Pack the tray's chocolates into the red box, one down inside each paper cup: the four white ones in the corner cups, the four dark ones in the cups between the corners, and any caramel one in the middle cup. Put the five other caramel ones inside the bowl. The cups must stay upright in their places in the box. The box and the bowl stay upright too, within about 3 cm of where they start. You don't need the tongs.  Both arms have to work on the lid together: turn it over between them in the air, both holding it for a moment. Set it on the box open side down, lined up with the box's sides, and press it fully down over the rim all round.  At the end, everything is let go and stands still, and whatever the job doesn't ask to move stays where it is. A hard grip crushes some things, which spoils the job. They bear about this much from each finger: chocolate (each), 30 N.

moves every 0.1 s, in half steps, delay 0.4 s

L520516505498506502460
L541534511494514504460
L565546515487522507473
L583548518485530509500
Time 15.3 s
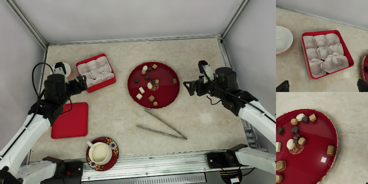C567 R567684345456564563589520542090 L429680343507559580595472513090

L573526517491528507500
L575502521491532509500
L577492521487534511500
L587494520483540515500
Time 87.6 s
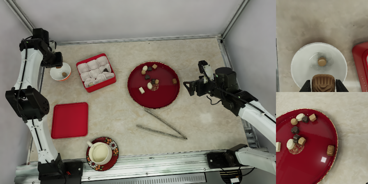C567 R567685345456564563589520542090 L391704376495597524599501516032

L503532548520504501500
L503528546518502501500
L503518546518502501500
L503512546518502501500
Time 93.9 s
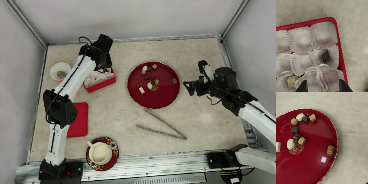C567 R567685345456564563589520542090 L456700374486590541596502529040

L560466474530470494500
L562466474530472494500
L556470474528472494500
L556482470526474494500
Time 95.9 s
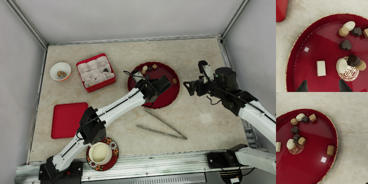C567 R567685345456564563589520542090 L507708346483580557587485547040

L496514496505496508500
L498514496505496508500
L498516496505496508500
L496512498505496508500
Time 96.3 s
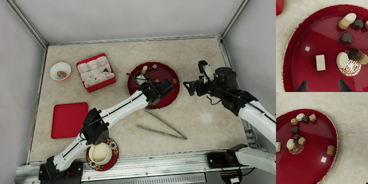C567 R567685345456564563589520542090 L510711343483581557588487546040

L490508501505496508500
L488502505506494506500
L487500507506494506500
L487502507506494506500
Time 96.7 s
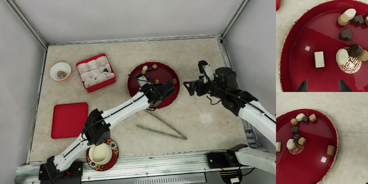C567 R567685345456564563589520542090 L512713342483581556588488545040

L488504505506496506500
L488506503504496506500
L490504501
L492506499
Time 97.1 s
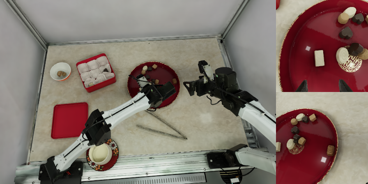C567 R567685345456564563589520542090 L512713342482580557588488546040

L494508498
L496508498
L498506498
hold
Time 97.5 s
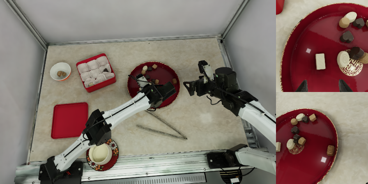C567 R567685345456564563589520542090 L510712343479578559588488547040

hold
L497522510
L495538520
L494544524
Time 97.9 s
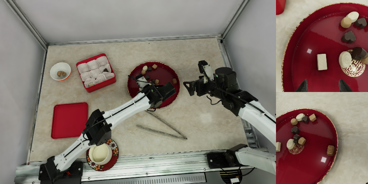C567 R567685345456564563589520542090 L510713343478578558588489547040

L498542526
L498534532
L498528532502502494500
L500524528
L502522524
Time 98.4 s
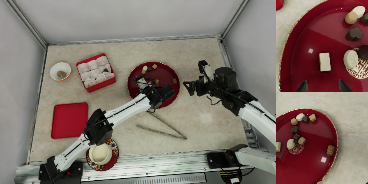C567 R567685345456564563589520542090 L509719343477579557588491547040

L504516522
L503516520
L501520520
L499520520
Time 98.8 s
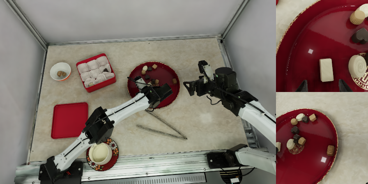C567 R567685345456564563589520542090 L508723346477578558587491548040

L499514516
L501510512
L501504510498502498495
L503502510498502496495
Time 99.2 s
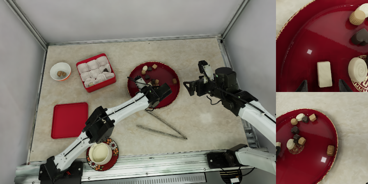C567 R567685345456564563589520542090 L508725347478578558588490547040

L503502510498502496494
L503498510498504496494
L505498510498502496494
L506498506498502496494
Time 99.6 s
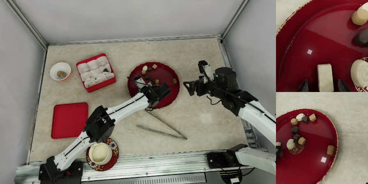C567 R567685345456564563589520542090 L508726348477578558588490547036

L506498502498502496494
L508498499498502496494
L508498499500502496494
L508498499500500496494
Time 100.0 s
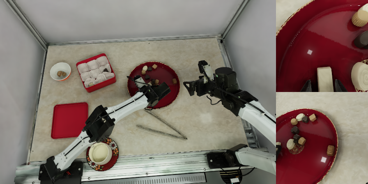C567 R567685345456564563589520542090 L507726349478578558588490547029

L506498498500500496494
L504498498500500498494
L504498498500500498495
L502498498500500498495
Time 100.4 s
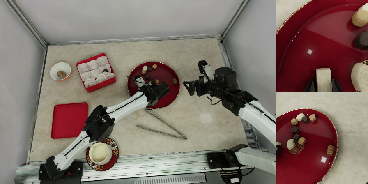C567 R567685345456564563589520542090 L508726349479578558588490546020

L502498498500500498507
hold
hold
L498498496
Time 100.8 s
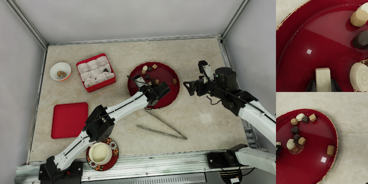C567 R567685345456564563589520542090 L508726349479579558588489546019

L498498496
L498498496
L498498496
L498498496
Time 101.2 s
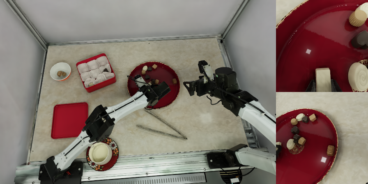C567 R567685345456564563589520542090 L508726349480579558588489546019

L498498496
L498498498
L496498498
L496498498
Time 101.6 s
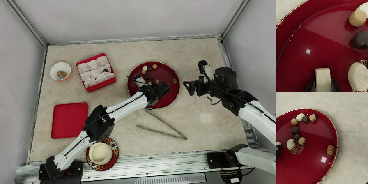C567 R567685345456564563589520542090 L508726349480578559588488546019

hold
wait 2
L498474494
L499448490
L494410500
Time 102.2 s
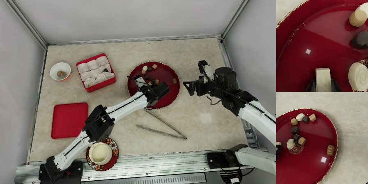C567 R567685345456564563589520542090 L508726349480578559588488546019

L489372515506498494500
L472356550513502491500
L451362571515508491500
L432388588512518497500
L425416597508526503500
L444442588506532504500
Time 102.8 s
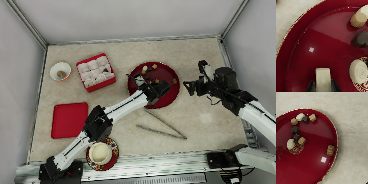C567 R567685345456564563589520542090 L507718348479580556588491546019

L460456583504540504500
L465460578504546506500
L471454570506544504500
L463444576508544503500
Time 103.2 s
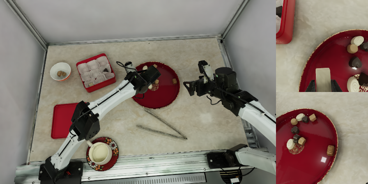C567 R567685345456564563589520542090 L493705359483581557591491541019

L456440579508546501500
L461442573510542501500
L455446575510544501500
L451448575510546503500
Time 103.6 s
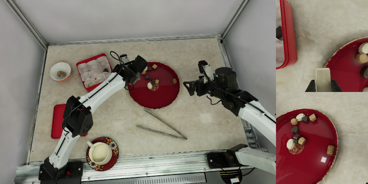C567 R567685345456564563589520542090 L486706366489584554597497524019

L455450569510546501500
L447448573510546501500
L445442576512546499500
L451436577514544499500
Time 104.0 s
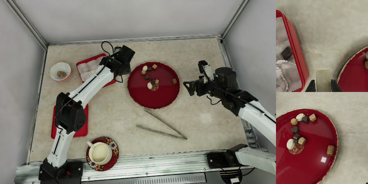C567 R567685345456564563589520542090 L476704374497586551600499507019

L447452575514540499500
L443482568508538503500
L456514553502530504500
L452540551500520506500
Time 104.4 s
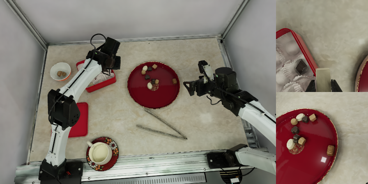C567 R567685345456564563589520542090 L465699382507587549599498489019

L447550546500510504500
L457538543504506502500
L465546544508502501500
L475558544510502501500
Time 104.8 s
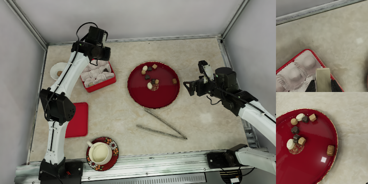C567 R567685345456564563589520542090 L455696389512586550598499478019

L491572539508502501500
L500572536506504500500
L503548540508504501500
L501550538506502500500
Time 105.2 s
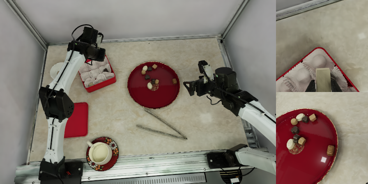C567 R567685345456564563589520542090 L449704391511588546598499478019

L500552534504502502500
L500544536
L501526538508502501500
L500516536512502499500
